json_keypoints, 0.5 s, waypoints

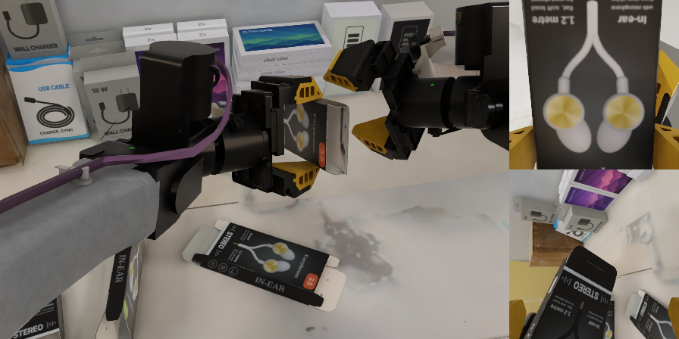R 386 -168 227, 70 58 -41, -13 -46 -88, 92. L 321 -92 250, 29 -91 -28, 49 -11 86, 71. Camera -77 76 620, 68 -18 -71, -25 -97 0
{"right": {"points": [302.1, -237.8, 275.9, 393.7, -142.1, 275.8, 379.1, -194.2, 177.3]}, "left": {"points": [286.1, 17.6, 284.3, 343.3, -97.2, 289.5, 298.5, -87.1, 211.1]}}

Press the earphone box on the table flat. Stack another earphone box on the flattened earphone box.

{"right": {"points": [229.9, -270.6, 310.6, 302.0, -204.2, 221.2, 293.3, -315.4, 203.1]}, "left": {"points": [264.4, -33.8, 274.2, 326.9, -114.2, 196.5, 256.9, -78.0, 154.2]}}
